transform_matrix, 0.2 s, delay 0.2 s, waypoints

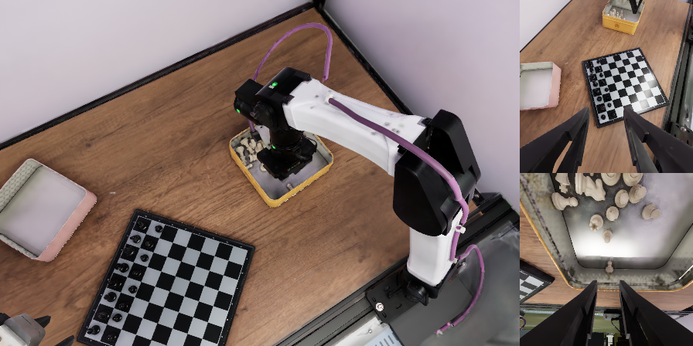R 325 -196 77, -21 -1 -98, 8 -100 -1, 28. L 258 272 204, 27 -61 -75, -91 -42 1, 44. Camera 152 -9 750, 29 -19 -94, -52 -86 2
right matrix: 0.974 0.079 -0.213 0.325 0.080 -0.997 -0.006 -0.196 -0.213 -0.011 -0.977 0.077; gripper: 0.028
left matrix: 0.325 -0.906 0.272 0.258 -0.672 -0.423 -0.607 0.272 0.665 0.015 -0.747 0.204; gripper: 0.044

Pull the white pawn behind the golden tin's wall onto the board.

right matrix: 0.977 0.074 -0.201 0.325 0.074 -0.997 -0.003 -0.199 -0.200 -0.012 -0.980 0.070; gripper: 0.021
left matrix: 0.320 -0.907 0.275 0.259 -0.672 -0.422 -0.609 0.273 0.668 0.010 -0.744 0.203; gripper: 0.043
